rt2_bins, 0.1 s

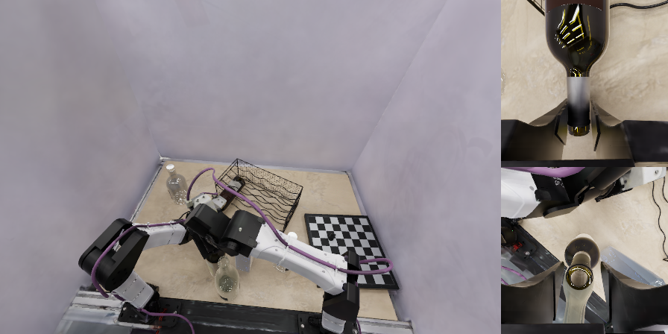R 163 95 267, 44 44 -78, 70 -72 -1, 53. L 361 176 41, 73 -16 -66, -43 -86 -26, 27. Camera -94 -27 873, 70 3 -72, 8 -100 3

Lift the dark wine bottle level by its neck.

0 128 128 128 128 127 128 223 129 128 127 128 128 128 255
